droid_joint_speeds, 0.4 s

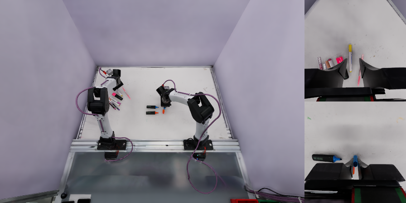R joints 38 110 70 -34 12 36, 307 -82 25, 34 0 -94, 1 -100 0, 15. L joints -3 115 81 -23 -24 -40, 474 323 61, 50 38 -78, 66 -75 6, 42. Camera -170 9 975, 48 1 -88, 0 -100 -1

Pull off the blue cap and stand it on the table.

[0.00, 0.00, 0.00, 0.00, 0.00, 0.00, 1.00, 0.00, 0.00, 0.00, -0.01, 0.00, 0.00, 0.53]
